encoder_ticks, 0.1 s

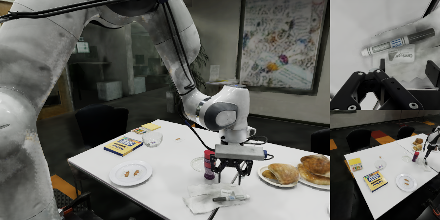R joints -26 32 -4 -119 5 151 -55, 503 -294 64, 0 0 -100, -34 94 0, 64. Camera -108 -440 509, 79 54 -28, 56 -83 -3
1751,2412,2003,696,2102,3769,1424,64

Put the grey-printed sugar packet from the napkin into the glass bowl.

1653,2422,2090,668,2189,3845,1282,64
